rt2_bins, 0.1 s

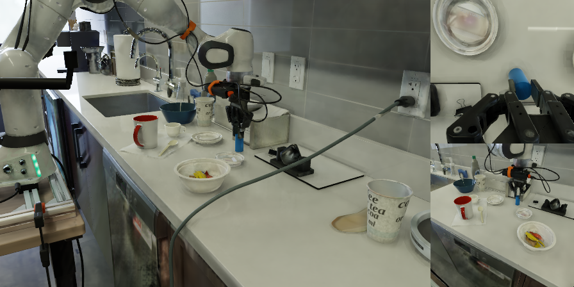R 640 -215 65, 0 0 -100, 0 100 0, 29. Camera -41 -1238 451, 47 82 -33, 87 -50 0

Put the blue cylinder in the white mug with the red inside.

0 127 129 144 128 127 128 254
